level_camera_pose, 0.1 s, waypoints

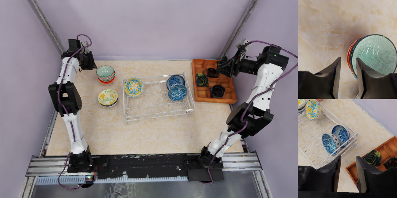R 357 587 530, -76 32 57, 61 2 79, 30. L -343 794 702, 13 77 63, 97 -23 8, 25. Camera 924, 2 86 51, 100 -2 0
R589647382424532557561502579030 L414699426513577563597477508025

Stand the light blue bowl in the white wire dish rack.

L416704425515577562597475507026
